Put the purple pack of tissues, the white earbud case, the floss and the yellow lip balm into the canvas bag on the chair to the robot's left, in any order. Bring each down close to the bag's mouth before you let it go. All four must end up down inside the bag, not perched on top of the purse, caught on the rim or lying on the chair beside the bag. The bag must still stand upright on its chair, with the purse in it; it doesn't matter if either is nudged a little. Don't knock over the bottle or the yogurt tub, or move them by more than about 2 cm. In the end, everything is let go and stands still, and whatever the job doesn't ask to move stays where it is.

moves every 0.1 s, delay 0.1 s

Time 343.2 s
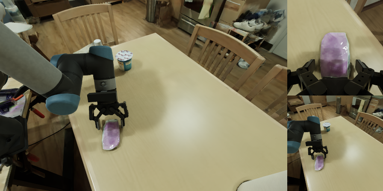C551 R468626311505581442400500491085

hold
R500500500500500500460
R500500500500500500460
R500500500500500500460
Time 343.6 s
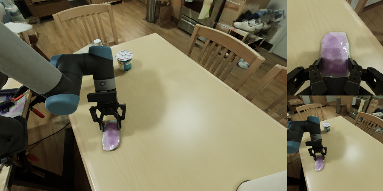C551 R468626311506581442400500490053

R500500500500500500460
R499489501500500500460
R498478501
R484464512502501500490
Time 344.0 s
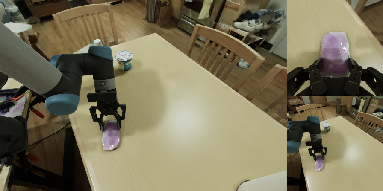C551 R467625311506581442400500490053

R470452523505501500490
R449454539508501501490
R431459552511501501490
R418470562513501501490
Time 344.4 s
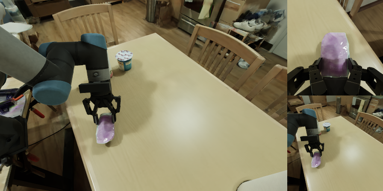C551 R461616315505583444400500491053

R411479569515502501490
R412486577517502501490
R415490583518502502490
R424492592520502502490
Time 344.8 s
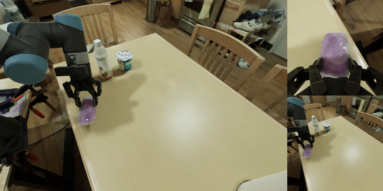C551 R444610329504588453400500492053

R431492598521502502490
R441492605522503502490
R450491610523503501490
R459491615523503501490
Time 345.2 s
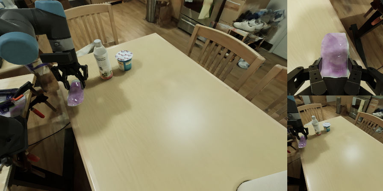C551 R425609354502595470400500494053

R466491618524503501490
R472491620524503501490
R477491621525503501490
R480491622525503501490
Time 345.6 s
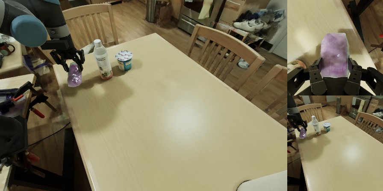C551 R417607381500599489400500496053

R481491623525502501490
R482491624525502501490
R482491624525502501490
R483491624525502501490
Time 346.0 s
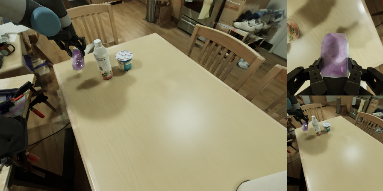C551 R413606406500600507400500498053

R483491623524502500490
R483491623523502500490
R482491623523502500490
R482496623522502500490
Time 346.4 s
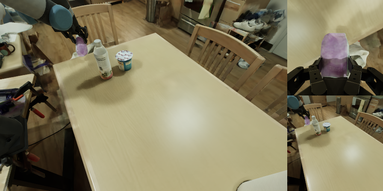C551 R410604435500596526400500500053

R482500623521502500490
R482514619520502500490
R483525616518502500490
R484547603517502500490
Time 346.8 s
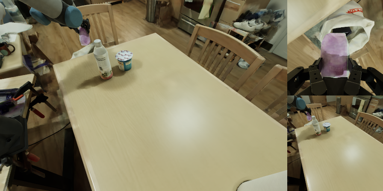C551 R406604468501590544400500502053

R486565590515502500490
R489576566512501500490
R491582546509501500490
R494572527506500500490
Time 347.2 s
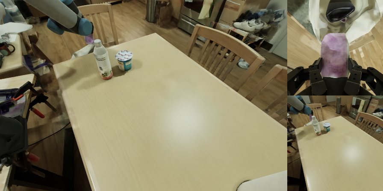C551 R403618490502583555400500504053

R495560515504500500490
R496540508
R497524505
R498512503
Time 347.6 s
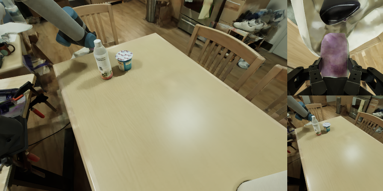C551 R402634494503581558400500504053

R498505503
R498501502
R498499502
R498499502
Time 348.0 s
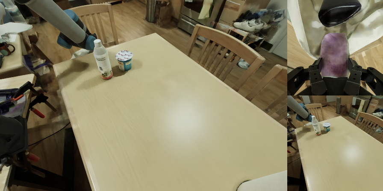C551 R402636494503581558400500504053

R499499502
hold
hold
hold
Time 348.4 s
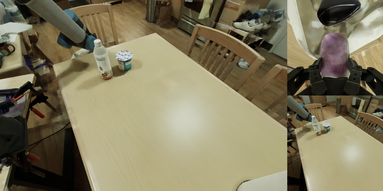C551 R402636495502581559400500504053

hold
hold
R500500499500500500522
R500500499500500500522
R500500499500500500522
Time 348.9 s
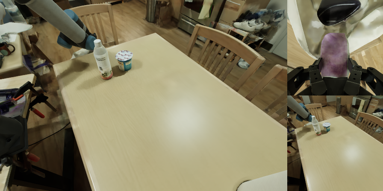C551 R402636495502581559400500504053

R500500499500500500522
R500500499500500500522
R500499499500500500507
hold
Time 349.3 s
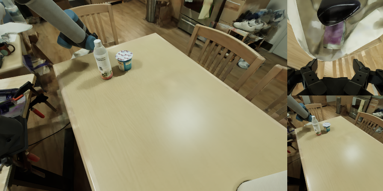C551 R402636495502581559400500504075

hold
hold
R501490500
R501482501499500500500
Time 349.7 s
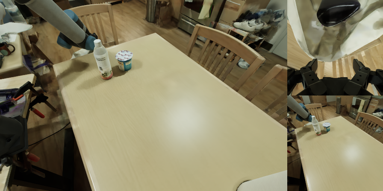C551 R401636495502581559400500504075

R501468500484500501500
R500470499483500501500
R500461498470500501500
R499466498474500501500
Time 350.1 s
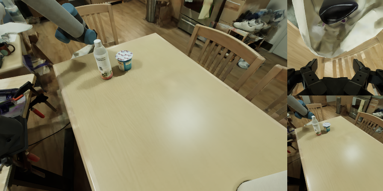C551 R402631495502585552400499504075

R499459497464500501500
R499455497457500501500
R499460497463500501500
R499462496468499501500
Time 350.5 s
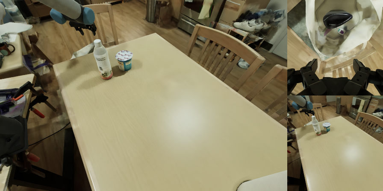C551 R402622494501596527400499505075

R499467496474499501500
R499477496482499501500
R499486498488500500500
R499493499493500500500
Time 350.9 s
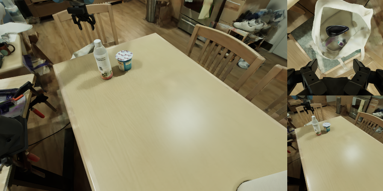C551 R402614494500600504400499504075

R499498500496500500500
hold
hold
R499502500
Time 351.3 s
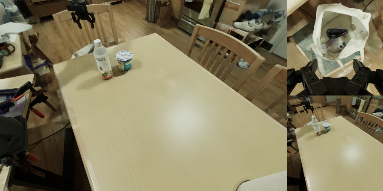C551 R402612493499600500400499504075

hold
hold
hold
hold
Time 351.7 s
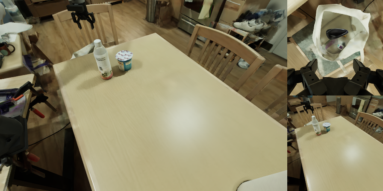C551 R401613493499600499400499504075

hold
hold
hold
hold
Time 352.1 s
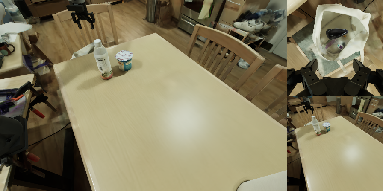C551 R401613493500600499400500504075

hold
hold
hold
hold
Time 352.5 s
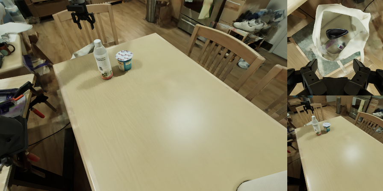C551 R401613493500600499400500504075

hold
hold
hold
hold
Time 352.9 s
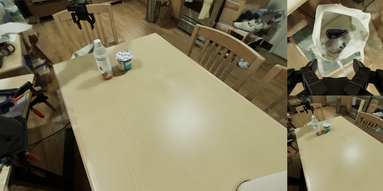C551 R401613493499600499400500504075

done
